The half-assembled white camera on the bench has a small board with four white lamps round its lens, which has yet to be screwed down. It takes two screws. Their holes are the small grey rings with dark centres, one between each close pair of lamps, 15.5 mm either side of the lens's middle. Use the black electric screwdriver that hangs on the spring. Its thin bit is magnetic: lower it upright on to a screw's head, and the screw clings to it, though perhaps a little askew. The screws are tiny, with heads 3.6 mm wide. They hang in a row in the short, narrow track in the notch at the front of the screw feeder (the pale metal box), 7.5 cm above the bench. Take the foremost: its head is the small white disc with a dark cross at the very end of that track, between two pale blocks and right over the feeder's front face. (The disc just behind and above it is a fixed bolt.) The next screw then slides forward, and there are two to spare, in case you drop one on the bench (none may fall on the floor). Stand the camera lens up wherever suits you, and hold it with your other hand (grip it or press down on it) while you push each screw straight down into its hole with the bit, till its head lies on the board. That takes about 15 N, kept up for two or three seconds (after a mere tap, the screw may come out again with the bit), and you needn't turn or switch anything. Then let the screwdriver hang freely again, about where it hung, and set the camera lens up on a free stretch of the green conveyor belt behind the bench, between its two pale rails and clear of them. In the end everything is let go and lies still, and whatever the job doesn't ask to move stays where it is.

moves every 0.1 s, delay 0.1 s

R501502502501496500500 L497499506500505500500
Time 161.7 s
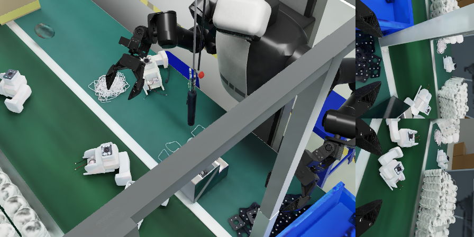C553 R441823516457558431415501553093e535814587 L575828410430561463453499588093e663784504

R502504503502492500500 L494497512500510500500
R503508507505487501500 L491497519500517500500e525473480
R504509509506484501500 L489496524500522500500e529468471
R504511511507482500493e481483535 L491499527501524499500
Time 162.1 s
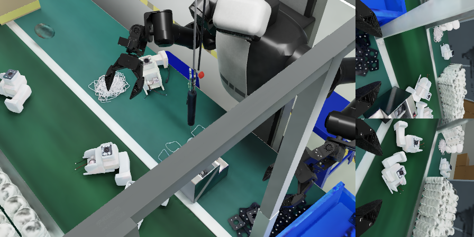C553 R442825517467560427408498540093e532812593 L571826416423560476469498595093e668779500

R503511511507481501493e479481534 L490498527500524499500
R503512513507481501492 L489497525500524500500
R504512512507481500494 L488496525500525500500
R504511511507480500494 L489496524500525500500e508491457
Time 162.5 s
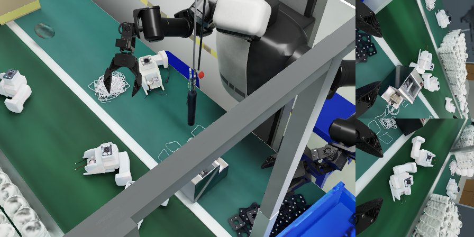C553 R444828520487567427401494512086e524805604 L566824427420559505504498600093e674773487

R504511511506480501500 L488495524500525501500e505493455
R504511511506480501495 L489497525500525500500
R504511511507481500500 L488497524500525500500
R504510509507480500495 L487496524500525501500
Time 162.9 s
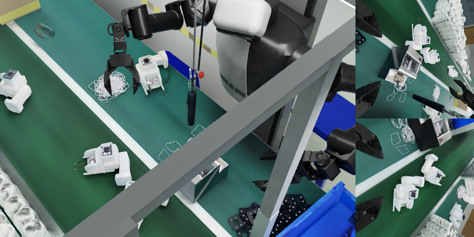C553 R446832524504572431401492486081e516800610 L562822436425559529535498594093e676770472

R504510508506480501500 L488495524500525501500
R503510509506480501494e470475511 L488495525500525501500
R504510509506480501495e467471511 L487495525500525501500
R504511511507480501494 L487496526500525500500
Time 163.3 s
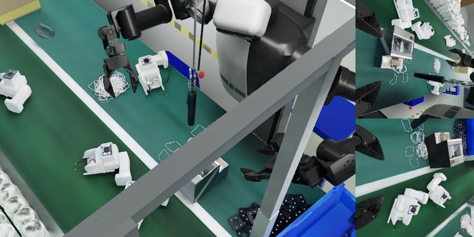C553 R448835527524578442411493454076e503791613 L556820448441558557569499573093e671769449

R506512511507480500500 L488496527500526500500
R503509509506482500495 L488495527500526500500
R503508508506483501500e470470500 L489496526499524500500
R502506505504487501500e474469502 L492499520499519500500
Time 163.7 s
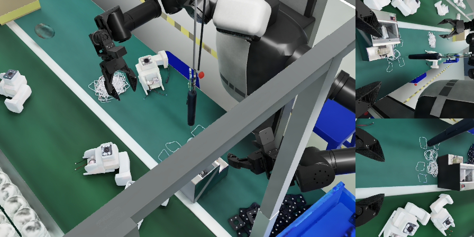C553 R450839531537583458427497431071e492783614 L550817459463557574590500544093e658761425

R502506507504490500500 L496501515499514499500
R502505504502495499500 L500503506499507498500
L502503501499503498500
L501502500
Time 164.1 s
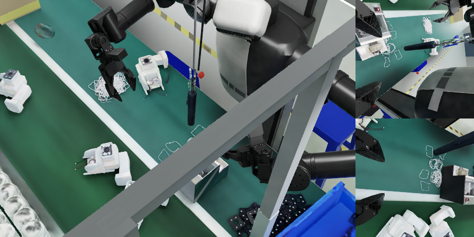C553 R450841533541585466436500424069e485776614 L548816464476558578596501529093e644745411

hold
hold
hold
R504500508500505500500 L497500504
R507500515500510500500 L495499508
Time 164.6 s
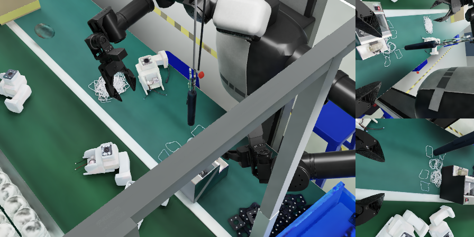C553 R450841533540585465435500424069e487776615 L548817464476558578596500529093e642744410

R512502527500517500500 L495499510
R514502534500522500500e555503528 L494499510
R516502538500524500500e562501526 L492499513
R516501538501524500500 L490498516
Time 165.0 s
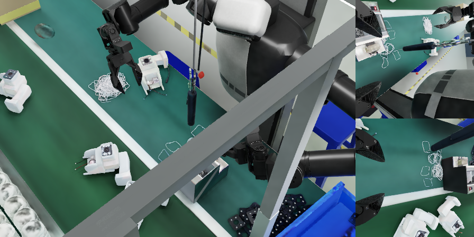C553 R454841543530584455418499443069e504778623 L545816468476558578595500530093e638740408

R516502536501525500500 L489498519499501500495
R515501535500525500500 L489498520499501499495
R514501534500525500500 L489498521499501499494
R513501534500525500500 L488499520
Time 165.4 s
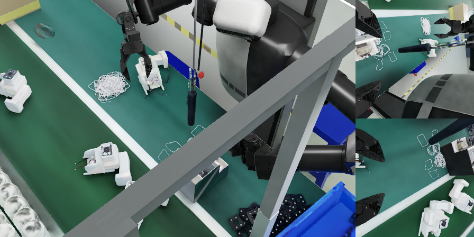C553 R460842557513584448403499474069e529780627 L540816475476558578595500530089e629735405

R514500533500525500500 L488498521
R514501533500525500500 L488498521499501500500
R513501532500525500500 L487498522498501500495
R513501533500525500500 L487498522498502500495
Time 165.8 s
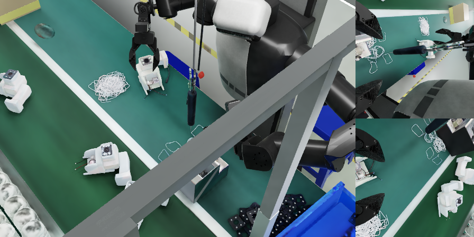C553 R465842569494584445400499510069e552780623 L534815482475559577595500531086e618731403

R513500533500525500500e546483485 L488498522499502500494
R514500533501525500500e542478486 L488498522
R516501534501524499500 L488498522
R516501533500524500500 L487498522499501499500
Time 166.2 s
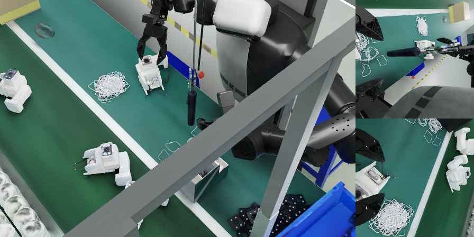C553 R469842582475583451410499544069e569773618 L529814491476560576595500530081e606728402

R514501534500525500500e523432509 L487498521
R520503539502524498500 L487498520
R522504539502524497500 L487498519498501500494
R523504539501524497500e503434502 L487498519498501500494
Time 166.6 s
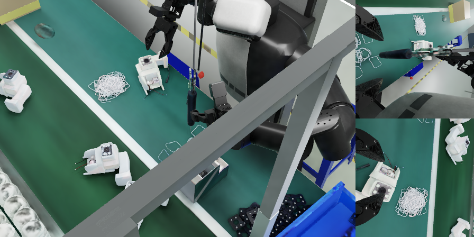C553 R472842593459582460428498570069e578756618 L524814498477561576595499530081e596727403

R523503541500524497500e498440500 L487498519499501501494
R524504543501524497500 L488499517
R523515541501519498500 L491499513
R521525539500514499500e500497500 L492499511
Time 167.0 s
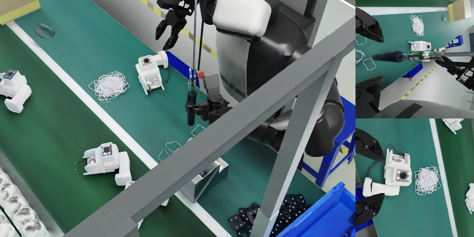C553 R480843610448582477459499591069e579734617 L519813506477562575596500529075e585725405

R516528529500508499500e494503506 L493499509
R511525518500503499500 L493499509499500500500
R505514508 L496499505
R502505503e496500503 L499499503
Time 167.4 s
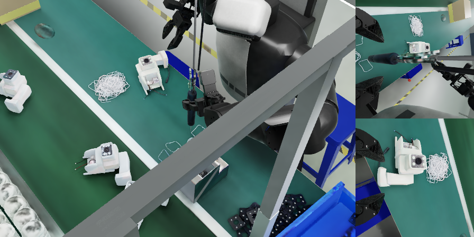C553 R485852620447583482468500595069e578735619 L516813509477562575596500530074e581725407

Re496496503
R502501501
R502501502
hold
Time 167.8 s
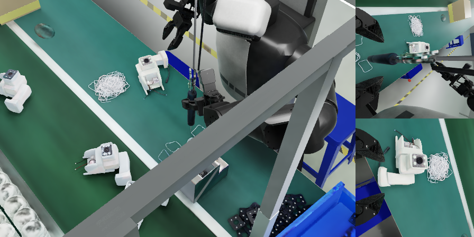C553 R485853620446583482468500595069e577735619 L516813509477562575596500530074e580725407

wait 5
R495507499 L498504504
R490515499501499499500 L496508509
R484523496e474512520 L496510512
R481527495e469515522 L496510513500501499500
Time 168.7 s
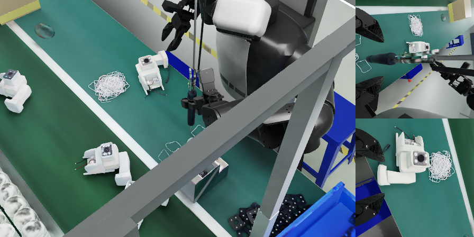C553 R483857621447583483468499595069e574738622 L515814512477563575596500529074e577726408

R484528493 L496511513499501499494
R485525493 L495512513499500500494
R486521493 L496511513500500500490
R487519494e481515509 L496510512500500500493
